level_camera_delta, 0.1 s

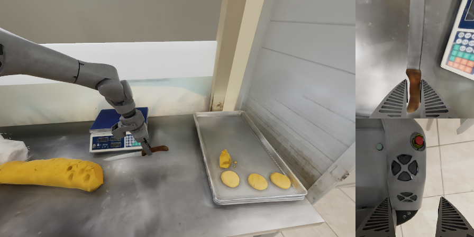R 254 1049 -76, 0 100 -2, 100 0 1, 119. L -143 545 486, 19 98 10, -29 -4 96, 32. Base. Camera 648, 0 59 81, 100 0 0

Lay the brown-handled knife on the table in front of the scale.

R500500500 L516509486497509500493 B500500500
